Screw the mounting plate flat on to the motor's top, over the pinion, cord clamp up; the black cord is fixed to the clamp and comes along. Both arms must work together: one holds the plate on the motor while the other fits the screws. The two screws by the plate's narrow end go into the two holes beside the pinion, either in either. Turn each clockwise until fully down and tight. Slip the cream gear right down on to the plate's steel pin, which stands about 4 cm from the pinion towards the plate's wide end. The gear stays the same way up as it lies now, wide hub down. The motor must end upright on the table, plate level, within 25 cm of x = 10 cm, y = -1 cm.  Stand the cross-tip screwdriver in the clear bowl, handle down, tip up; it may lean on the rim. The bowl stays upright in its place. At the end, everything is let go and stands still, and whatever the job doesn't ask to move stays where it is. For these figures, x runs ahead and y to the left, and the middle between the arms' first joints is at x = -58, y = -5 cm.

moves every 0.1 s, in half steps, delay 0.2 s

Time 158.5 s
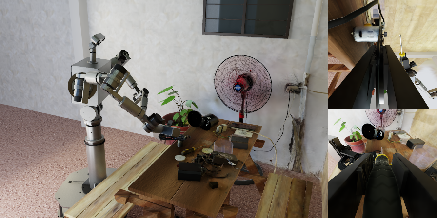C520 R517669639547541578586499449030e439582565 L508698686560498420499400501006e457664808

R519476506484478506490
R515478509484480506490
R515478513486480505490
R514478517483484508490
R512480517478488506490
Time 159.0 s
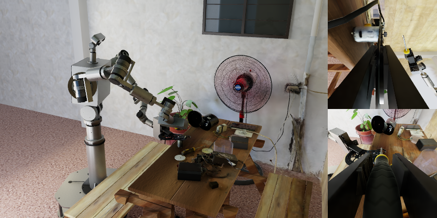C520 R521663641528554580595499467030e446574575 L508698686560498420499400501006e457664808

R508478521476490504490
R507480525474494505490
R505480528474494505490
R503480530474494505490
R503484532474494505490
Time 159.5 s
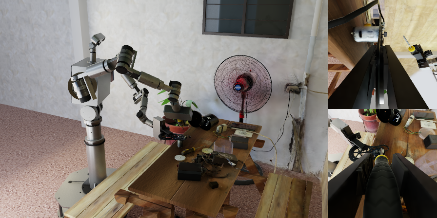C520 R523658647516573567597500477030e452563591 L508698686560498420499400501006e457664808

R501484534474494505490
R501486534474494505490e506466586
R501486534474494505490
R501488534474496505490
R501490534474498505490
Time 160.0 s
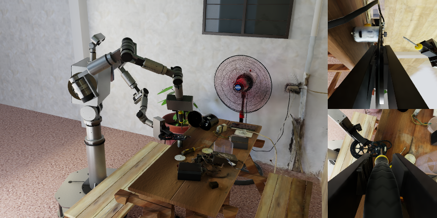C520 R523654656509588547598501481030e454554611 L508698686560498420499400501006e457664808

R502494536474500503490
R500496536474500503490
R500496536474498505490
R500496538474498505490
R500500538474498505490
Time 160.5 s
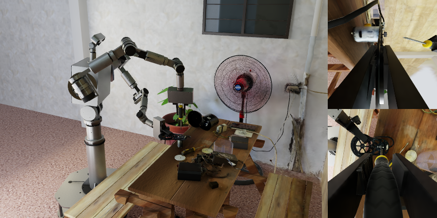C520 R523652664505596527598500481030e455553631 L508698686560498420499400501006e457664808

R502500538474498505490
R501506532476500504490
R501510528478500502490
R500520516488500501490
R501530508
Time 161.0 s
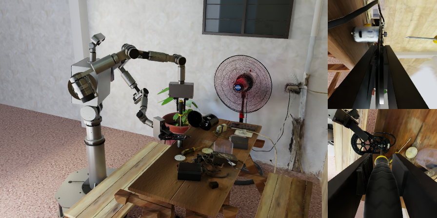C520 R524651674501600501598500481030e456561650 L508698686560498420499400501006e457664808

R500522500
R498514500
R500508500
hold
hold
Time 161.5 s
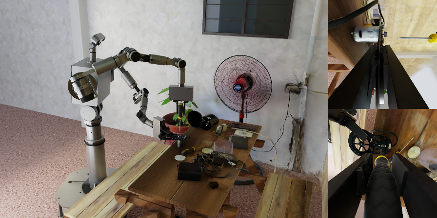C520 R524657675500600500598500482030e457565653 L508698686560498420499400501006e457664808

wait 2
R500500500500456500490
R500500500500414500490
R500498500500408500490
R500498500500408500490
R500500500500408502490
R500500500500408502490
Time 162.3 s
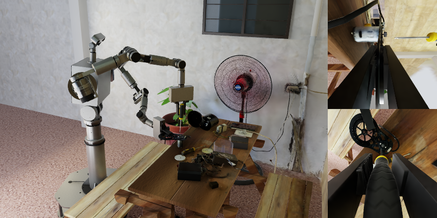C520 R523657675500600499586500550030e458565652 L508698686560498420499400501006e457664808

R500500500502408500490
R500500500502408500490
R500500500500408500490
R500500502500408500490
R500500502500408500490e500502504
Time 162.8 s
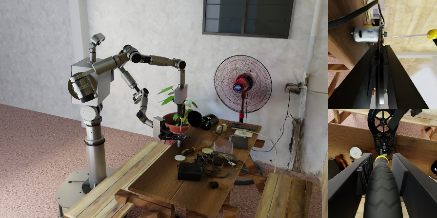C520 R523658674500600500521500598030e459565650 L508698686560498420499400501006e457664808

R500500500500408500490e500502504
R500500498498408500490
R500498500500408502490
R500498500500408502490
R500500500500408500490
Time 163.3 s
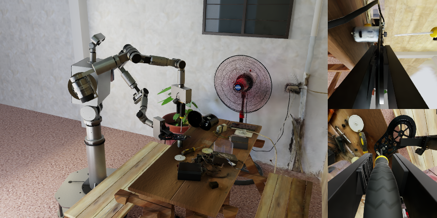C520 R523657674500600499434501575030e459565649 L508698686560498420499400501006e457664808

R500500502500450500490
R500500502500492500490
hold
hold
hold
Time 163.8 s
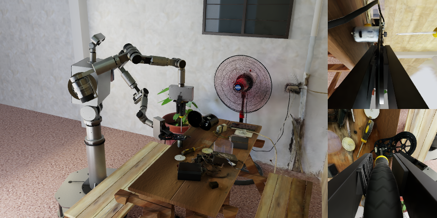C520 R523657674500600499406500535030e459565647 L508698686560498420499400501006e457664808

R500502498504490500490
R498504496506480501490
R495504494508474501490
R497504492510470501490
R497504492508468501490
R498506496506468501490
R496506500504468502490
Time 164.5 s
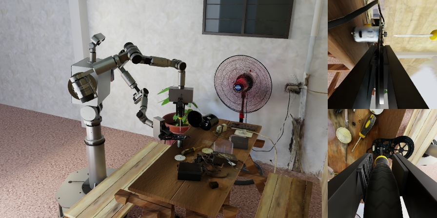C520 R523658673498600506400498509030e460565642 L508698686560498420499400501006e457664808

R496504504502468500490
R497506506500468500490
R497506506500468500490
R497506506500466500490
R497506506500466500490
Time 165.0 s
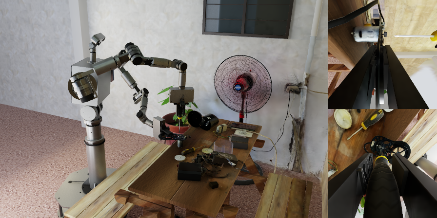C520 R522659673496600507403498478030e461566641 L508698686560498420499400501006e457664808

R497506506500468500490
R497506506500470500490
R498504504500480500490
R498502502500488500490
R498506502500494500490
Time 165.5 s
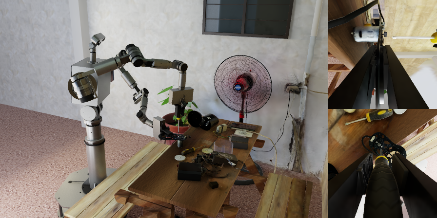C520 R521660675495600506412498452030e462569643 L508698686560498420499400501006e457664808

R500510502
R500512500
R500512500
R500510500
R500506500
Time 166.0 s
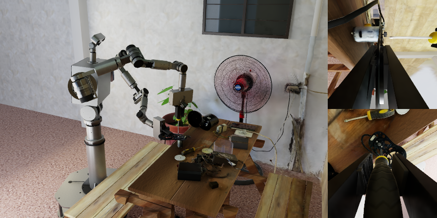C520 R521663675494600506414498449030e462570643 L508698686560498420499400501006e457664808

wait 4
R502500498
R502498496
R502498496
R504498496
R502500496
R502500496
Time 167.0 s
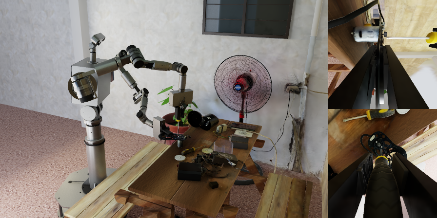C520 R521663675494600506414498449030e463570643 L508698686560498420499400501006e457664808

R504498496
hold
R500502498
R500504498
hold
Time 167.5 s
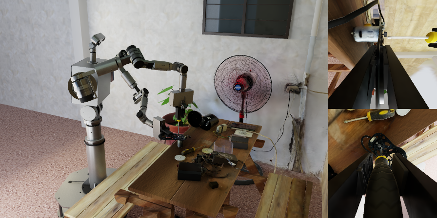C520 R522663674494600505414498449030e463571643 L508698686560498420499400501006e457664808

R500502500
R498504500
hold
hold
hold
hold
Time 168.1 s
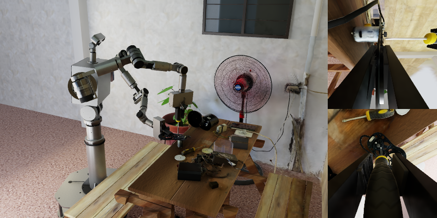C520 R521664674494600505414497448030e463571643 L508698686560498420499400501006e457664808

hold
R500502500
hold
R500502500
R500504500
R500504500
R500504500
R500504500
R500504500
R500504500
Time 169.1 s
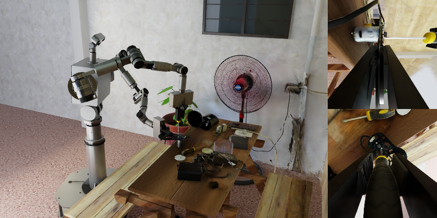C520 R522665674494600506414498448030e463571643 L508698686560498420499400501006e457664808

R500500500
hold
R500500500
hold
R502494498
R504488496
R500494498
R498502500
R500504500
R500504500
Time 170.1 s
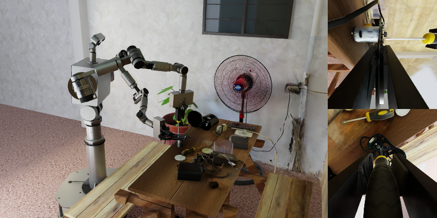C520 R521665673494600505414497449030e463571642 L508698686560498420499400501006e457664808

R498504500
R498504500
hold
hold
hold
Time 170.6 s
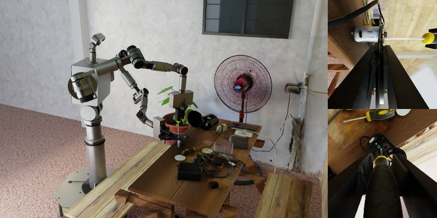C520 R522665673494600506414498448030e463571642 L508698686560498420499400501006e457664808

hold
R502494502
R502488502
R502494500
R500502500
R498504500
R500504500
R500504500
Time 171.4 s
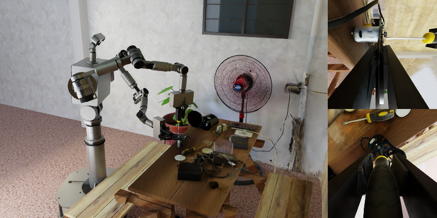C520 R522664673494600505414498449030e463571642 L508698686560498420499400501006e457664808

R498504500
hold
hold
hold
hold
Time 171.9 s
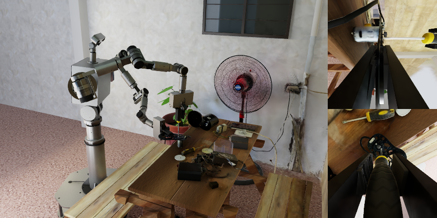C520 R522665673494600506414498449030e463571642 L508698686560498420499400501006e457664808

R500502500
R500504500
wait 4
R500494502
R502488502
R502496500
hold
R498504500
R498504502
R500504500
R500506500
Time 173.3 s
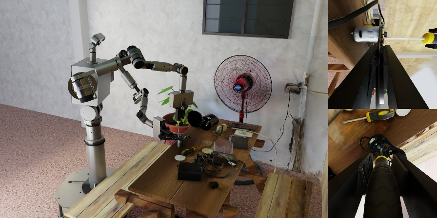C520 R522665673494600505414498449030e463571642 L508698686560498420499400501006e457664808

R498504500
hold
hold
hold
R502494500
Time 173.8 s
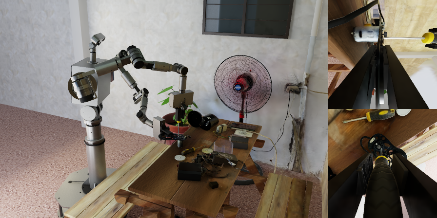C520 R522665673494600505414498448030e463571642 L508698686560498420499400501006e457664808

R502490500
R500496502
R500502502
R500504500
R498504500
R498504500
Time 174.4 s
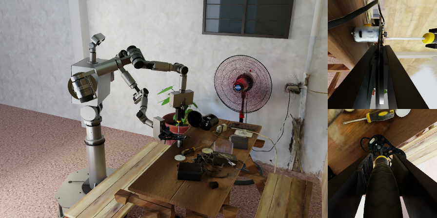C520 R522664673494600505414498449030e463571642 L508698686560498420499400501006e457664808

R500504500
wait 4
R500494500
R500488502
R502494502
R500502502
R498504500
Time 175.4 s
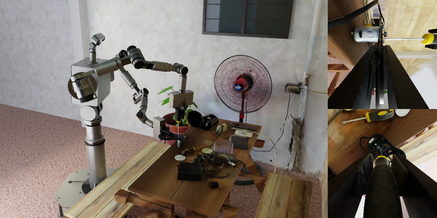C520 R522664673494600505414498449030e463571642 L508698686560498420499400501006e457664808

R498504500
R500504500
R500504500
hold
hold
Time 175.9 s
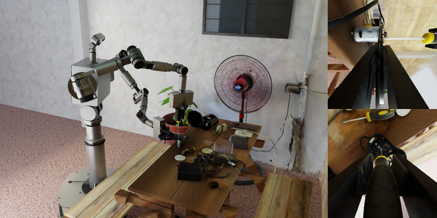C520 R522665673494600505414498449030e463571642 L508698686560498420499400501006e457664808

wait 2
R500496500
R500490500
R500494502
R500502502
R500504500
R498504500
R498504500
R500504500
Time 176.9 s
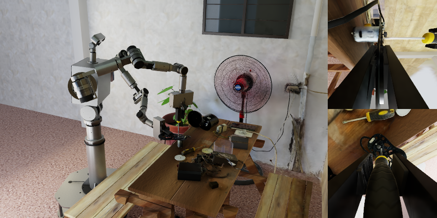C520 R522665673494600505414498449030e463571643 L508698686560498420499400501006e457664808

hold
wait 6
R500496500
R502490500
R502494502
R500502500
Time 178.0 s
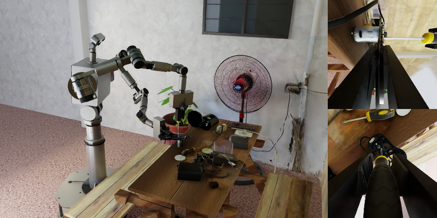C520 R522665673494600505414497449030e463571643 L508698686560498420499400501006e457664808

R498506500
R500504500
R500504500
R498506500
hold
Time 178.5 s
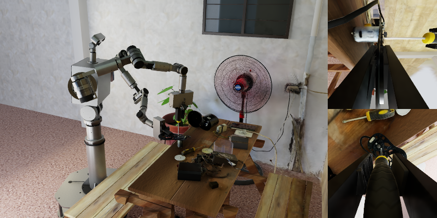C520 R522665674494600505414498449030e463571643 L508698686560498420499400501006e457664808

hold
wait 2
R498500498500510500490
R498500498500520500490
R500498498500502500490
R500498498500482500490
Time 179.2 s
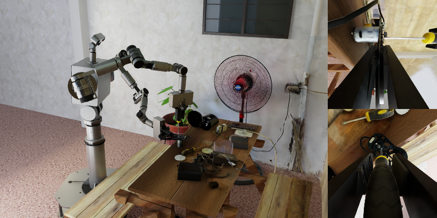C520 R521665674495600506411498455030e463571642 L508698686560498420499400501006e457664808

R502500500500478500490
R502502502500478500490
R500502500500498500490
R498500498500518500490
R500500500500512500490
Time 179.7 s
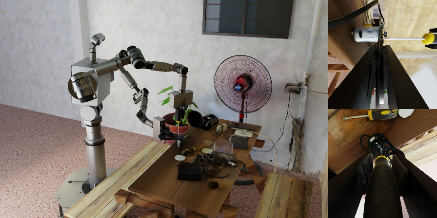C520 R522665674494600505417498444030e463571643 L508698686560498420499400501006e457664808

hold
hold
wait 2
R498500500500516500490
R498500498500532500490
R500500498500504500490
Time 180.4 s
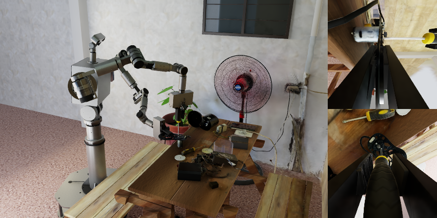C520 R521665674495600506412498453030e463571642 L508698686560498420499400501006e457664808

R502500500500472500490
R504500502500466500490
R504500502500466500490
R500502502500496500490
R498502500500528500490
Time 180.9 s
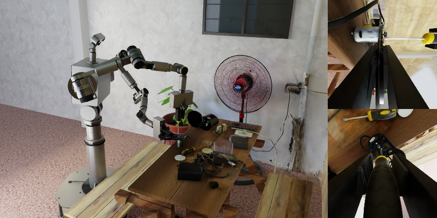C520 R522665674494600505421498439030e463571642 L508698686560498420499400501006e457664808

R498500498500520500490
hold
hold
hold
R500500500500510500490
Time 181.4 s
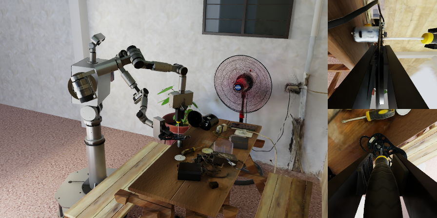C520 R521666674494600505414498449030e463571642 L508698686560498420499400501006e457664808

R500500500500520500490
R498498498500522500490
R498498498500522500490
R498500498500520500490
R498500500500520500490
R498500500500522500490
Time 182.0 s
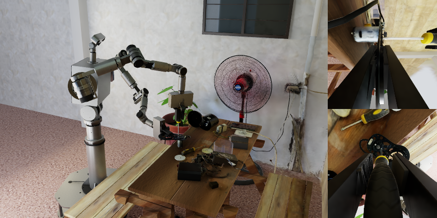C520 R521666674495600506406498465030e462569641 L508698686560498420499400501006e457664808

R498502498500522500490
R498500498500522500490
R498498500500522500490
R500498500500522500490
R498502500500522500490
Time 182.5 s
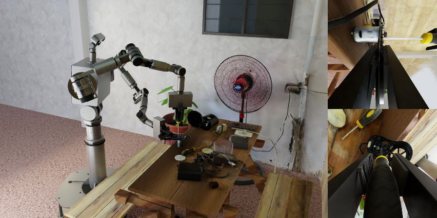C520 R520666673497600507401498486030e462567641 L508698686560498420499400501006e457664808

R498502498498522500490
R498500498498522500490
R498500500500522500490
R498500500500522500490
R498500500500522500490
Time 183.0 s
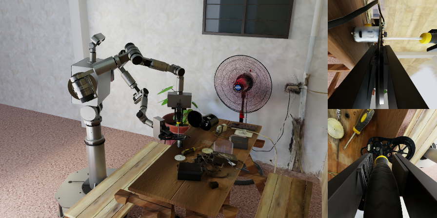C520 R520667673498600508401497511030e461565641 L508698686560498420499400501006e457664808

R498500500500522500490
R498500500500522500490
R498500500500522500490
R498500500500526500490
R498502500500530500490
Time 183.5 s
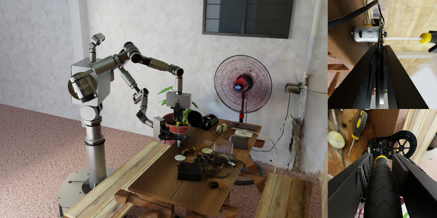C520 R519667673500600508405497532030e459562641 L508698686560498420499400501006e457664808

R498500500500532500490e490486517
R496500500500534500490e488486519
R498500500498534498490
R498498502498532500490
R496498502500532500490
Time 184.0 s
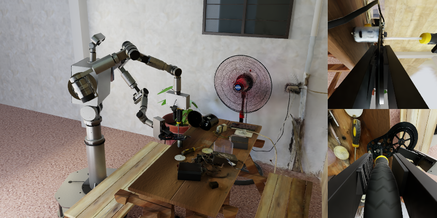C520 R518667674502600508419497558030e457560644 L508698686560498420499400501006e457664808

R498500502500532500490
R498500500500532500490
R498502502500532500490
R498500502500532500490
R500500502500534500490
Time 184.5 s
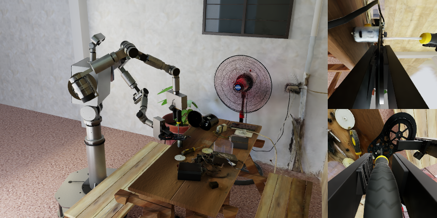C520 R518667675505600507441497581030e455558647 L508698686560498420499400501006e457664808

R498500502498534500490
R498500502498532500490
R500500502500532500490
R500500502500532498490
R500500502500532498490
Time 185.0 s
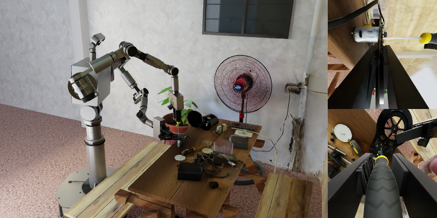C520 R517666676506600505473497596030e453557652 L508698686560498420499400501006e457664808

R500500504500534500490
R500500504500534500490
R500500500500500500490
R500500500500500500490
R500500502500512500490
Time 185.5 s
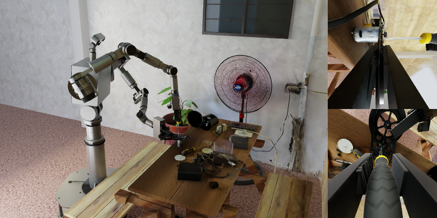C520 R517666677508600503497497600030e451557655 L508698686560498420499400501006e457664808

hold
hold
hold
R500498498500492500490
R500496498500484500490
R500494500500490500490
